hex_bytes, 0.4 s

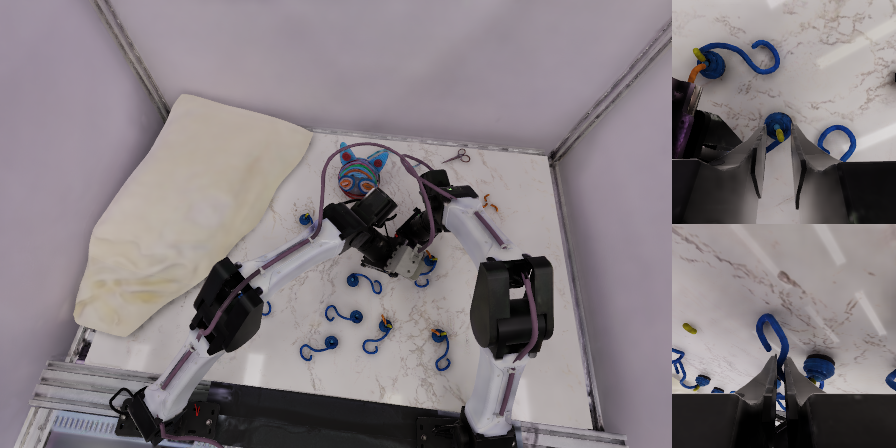R 149 833 333, -30 95 5, 68 25 -69, 6. L 143 802 278, 68 67 -28, -52 18 -83, 20. Camera 864, 1 90 44, 100 -1 0

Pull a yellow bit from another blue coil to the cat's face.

800800800800800800FFF7A780B84A800800800C5A
